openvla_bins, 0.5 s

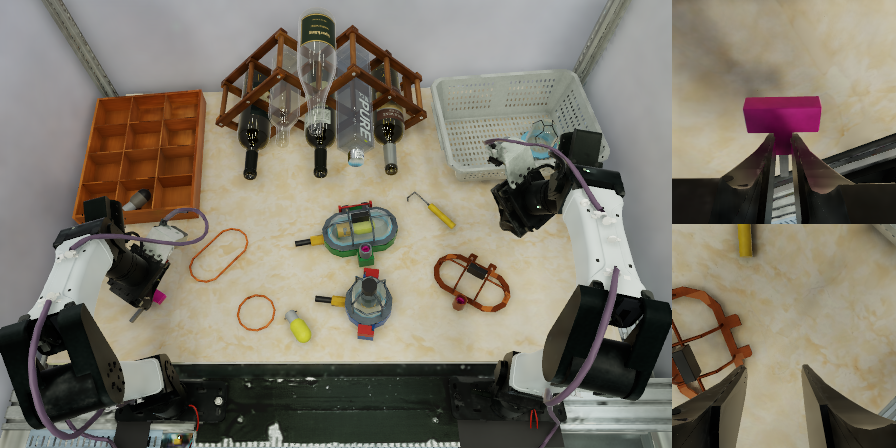R 331 -15 930, -29 0 96, 77 -59 24, 39. L -372 150 966, 12 38 92, 85 45 -29, 12. Camera 957, -4 -48 -87

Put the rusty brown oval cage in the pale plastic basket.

115 152 119 119 115 105 86 127 128 127 128 128 129 0
